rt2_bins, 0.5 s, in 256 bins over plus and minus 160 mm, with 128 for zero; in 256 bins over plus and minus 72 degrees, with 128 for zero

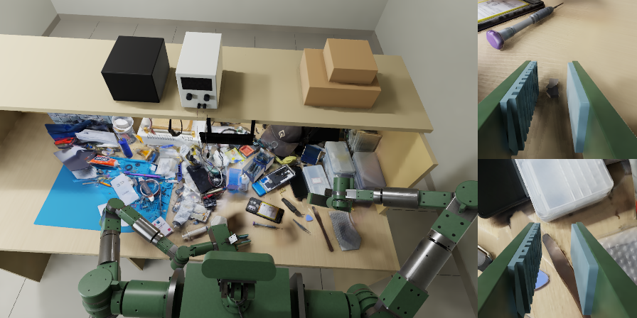R 437 -352 100, 46 -7 -88, -18 -98 -1, 21. L 283 -35 16, 37 -82 -44, -91 -41 -1, 21. Camera -108 11 1195, 56 0 -83, 4 -100 3

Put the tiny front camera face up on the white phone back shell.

0 128 128 128 128 128 128 196 128 127 129 128 128 128 246
